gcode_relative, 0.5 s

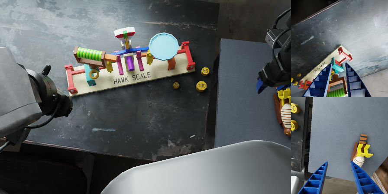R 289 -372 113, -10 5 -99, -4 -100 -5, 53. L 381 174 163, 26 -2 -97, 67 73 16, 31. Camera 126 7 869, 28 -7 -96, -23 -97 0

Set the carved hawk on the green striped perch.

T1 G91 G1 X-33.8 Y-48.2 Z-17.0 A-1.7 B1.2 C-5.5 S52.0
